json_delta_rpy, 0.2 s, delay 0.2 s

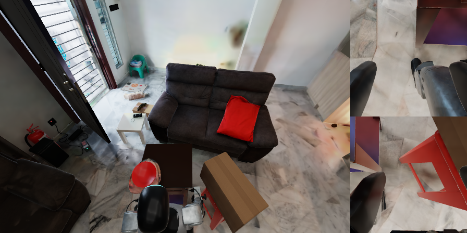R 199 -263 573, 53 -29 -79, -11 -95 28, 78. L 177 190 535, 51 5 -86, -4 -100 -8, 78. Camera -117 -65 1808, 70 -4 -71, -8 -100 -2

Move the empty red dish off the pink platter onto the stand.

{"right": {"position": {"x": 17.2, "y": -11.5, "z": 19.7}, "rotation": {"roll": -2.4, "pitch": -6.5, "yaw": 1.2}, "grip": 0.31}, "left": {"position": {"x": 10.5, "y": 14.8, "z": 14.2}, "rotation": {"roll": 1.9, "pitch": -5.8, "yaw": -0.6}, "grip": 0.31}}
